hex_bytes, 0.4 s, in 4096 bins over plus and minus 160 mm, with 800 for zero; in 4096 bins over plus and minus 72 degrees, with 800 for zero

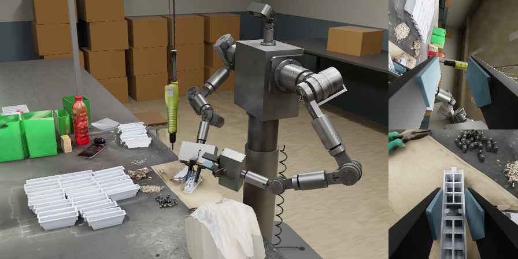R -8 828 1667, -22 79 -57, -93 1 37, 26. L 46 686 1538, -87 -17 47, 2 -95 -31, 34. Camera 871, 0 34 94, 100 0 0

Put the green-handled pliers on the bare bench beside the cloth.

8008008008008008007D9800800800800800800980
